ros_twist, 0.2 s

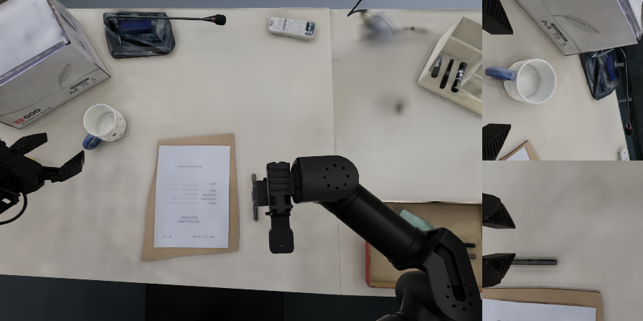R 330 -217 93, -1 1 -100, -6 100 1, 34. L 466 302 153, 64 -29 -72, -41 -91 0, 108. Camera 295 -196 977, 15 6 -99, 1 -100 -6

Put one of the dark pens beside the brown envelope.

right_twist: {linear: {x: -0.002, y: -0.174, z: 0.120}, angular: {x: 0.00, y: 0.00, z: 0.00}}
right_gripper: {position: 0.034}
left_twist: {linear: {x: 0.000, y: 0.000, z: 0.000}, angular: {x: 0.00, y: 0.00, z: 0.00}}
left_gripper: {position: 0.108}
